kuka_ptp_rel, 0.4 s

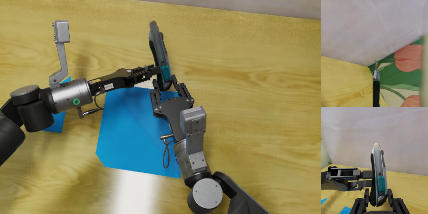R joints 0 21 -52 -101 23 -3 -29, 434 49 127, 90 42 -14, 40 -91 -15, 35. L joints -17 49 45 -88 -94 20 -33, 456 84 143, 45 -88 -11, -43 -33 84, 38. Camera 163 26 981, 25 3 -97, 12 -99 0

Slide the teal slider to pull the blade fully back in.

R: PTP_REL {A1 -1.49, A2 2.70, A3 -0.72, A4 -3.77, A5 0.84, A6 5.99, A7 0.03}
R: GRIP(0.0)
L: PTP_REL {A1 -0.03, A2 4.38, A3 -1.64, A4 2.05, A5 -1.17, A6 2.36, A7 -5.16}
L: GRIP(40.0)
